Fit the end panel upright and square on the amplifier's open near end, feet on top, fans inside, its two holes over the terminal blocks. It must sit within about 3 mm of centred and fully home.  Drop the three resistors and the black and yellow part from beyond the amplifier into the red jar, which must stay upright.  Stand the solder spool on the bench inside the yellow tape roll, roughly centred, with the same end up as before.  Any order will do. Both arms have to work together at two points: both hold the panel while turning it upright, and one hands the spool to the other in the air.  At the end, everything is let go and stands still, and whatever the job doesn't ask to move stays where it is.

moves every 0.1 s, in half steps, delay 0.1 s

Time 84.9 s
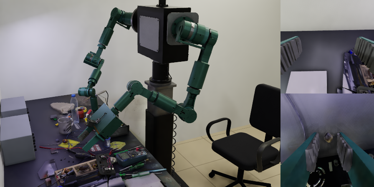C520 R430726658508600503477499597027e427618718 L443644491431565468459501591080e553631533 E500561

R500500500
hold
hold
hold
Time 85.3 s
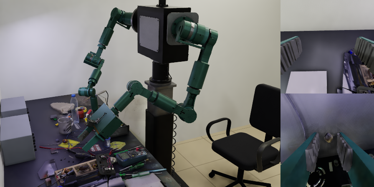C520 R430727658507600503477499597027e427618718 L443644491431565468459501591080e553631533 E500561

hold
R499500497500500500473
R499500497500500500473
R500498500500500500482
R500498500500500500488
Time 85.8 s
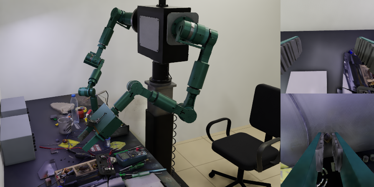C520 R430726657507600502477500597013e427618718 L443644491431565468459501591080e553631533 E500561

R500500500500500500488
R499500502500500500488
R497478501
R496458500
R495434506502502501490
R490414511503502504490
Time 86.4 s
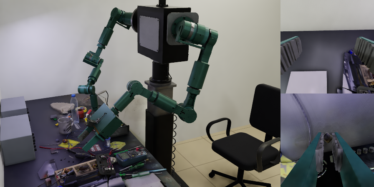C520 R430720658507600502478499597013e425617721 L443644491431565468459501591080e553631533 E500561

R487418536505506513490
R487428560507510523490
R488434576509512527490
R488434576509512527490
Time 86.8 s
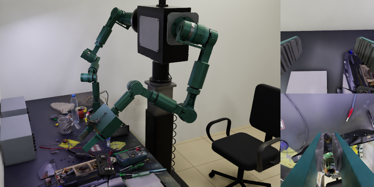C520 R428705664498600505483495598013e418615728 L443644491431565468459501591080e553631533 E500561

R489434574508512524490
R489434574508514526490
R487434574509514527490
R489432574509512527490
